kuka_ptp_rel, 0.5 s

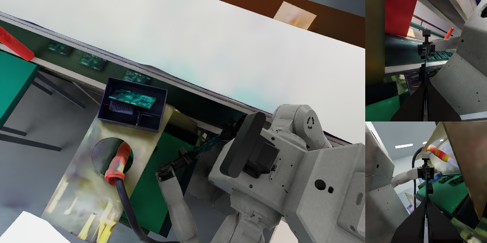R joints 52 0 -14 116 -27 4 81, 169 -138 169, 46 87 18, 84 -37 -39, 2. L joints -7 35 -30 -115 17 24 80, 237 -5 193, -46 -87 -20, -85 36 39, 2. Camera 244 141 1275, 13 -23 -96, -86 -51 0

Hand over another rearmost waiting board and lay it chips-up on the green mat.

R: PTP_REL {A1 -0.06, A2 -0.03, A3 0.05, A4 -0.09, A5 -0.04, A6 -0.09, A7 -0.17}
R: GRIP(85.6)
L: PTP_REL {A1 0.05, A2 0.05, A3 0.13, A4 0.14, A5 -0.02, A6 -0.23, A7 -0.07}
L: GRIP(0.0)
